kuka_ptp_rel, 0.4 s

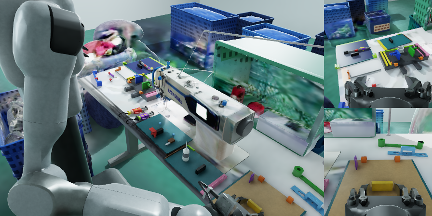R joints 95 -72 -102 83 8 -9 -46, 374 -585 20, 87 -2 -50, -1 -100 2, 58. L joints 96 -68 -88 -116 -5 30 72, 301 448 208, 75 -30 -59, -38 -92 -1, 89. Camera -124 -763 711, 50 65 -58, 80 -61 0

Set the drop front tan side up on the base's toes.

R: PTP_REL {A1 -0.22, A2 -0.30, A3 0.00, A4 0.56, A5 0.01, A6 -0.43, A7 0.51}
R: GRIP(16.7)
